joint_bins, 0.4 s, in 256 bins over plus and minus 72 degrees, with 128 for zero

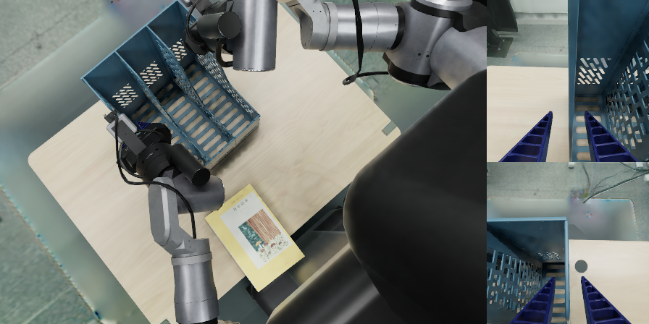R joints -54 -32 44 -89 -23 74 -37, 547 -111 235, 64 3 -77, 5 -100 0, 33. L joints -17 13 -27 -92 -24 52 40, 499 137 147, 82 4 -57, 5 -100 1, 39. Camera 170 86 978, 13 -11 -99, -65 -76 0

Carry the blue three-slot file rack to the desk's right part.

128 128 128 128 128 128 128 0 128 128 128 128 128 128 128 0
